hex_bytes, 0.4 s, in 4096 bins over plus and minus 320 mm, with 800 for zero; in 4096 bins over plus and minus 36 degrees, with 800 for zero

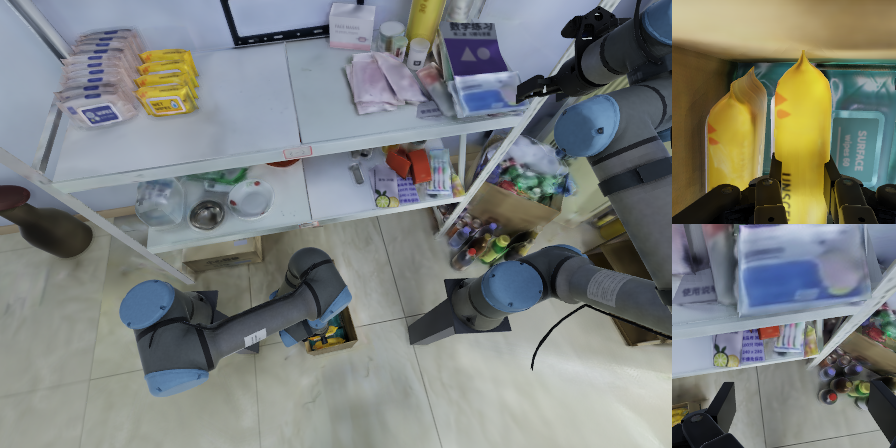R 463 511 581, -1 87 49, 100 -1 4, 87. L -71 1546 200, 1 100 -5, -31 5 95, 27. Camera 1691, 0 89 45, 100 0 0

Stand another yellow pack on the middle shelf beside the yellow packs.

8008008008008008000107FF8007FA800800800FE7
